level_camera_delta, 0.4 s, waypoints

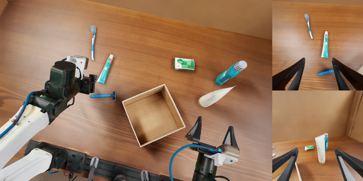R 245 544 37, 31 -5 95, 95 7 -30, 96. L -194 654 239, 17 76 63, 98 -4 -21, 70. Camera 763, 0 96 26, 100 0 0

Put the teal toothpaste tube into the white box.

L554529567463514515490
